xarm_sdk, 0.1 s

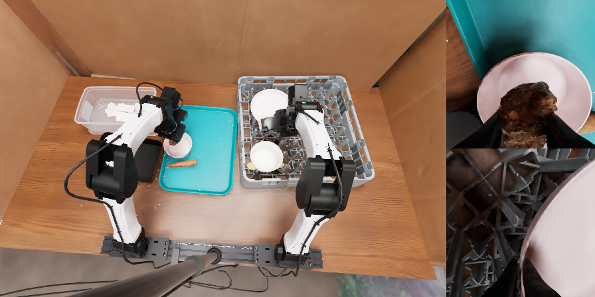R 469 -239 116, 33 8 -94, 91 23 34, 3. L 411 175 88, 7 -2 -100, -30 -95 0, 35. Camera 35 -36 872, 40 2 -92, 6 -100 1
right.set_servo_cartesian([469.2, -239.3, 116.0, 160.2, -0.1, 104.0])
right.set_gripper_position(32)
left.set_servo_cartesian([410.8, 175.4, 87.9, 179.9, -4.0, -17.3])
left.set_gripper_position(318)

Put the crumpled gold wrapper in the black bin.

right.set_servo_cartesian([469.2, -239.3, 116.1, 160.1, -0.1, 103.9])
right.set_gripper_position(0)
left.set_servo_cartesian([409.6, 176.3, 87.5, 179.6, -3.6, -16.8])
left.set_gripper_position(150)
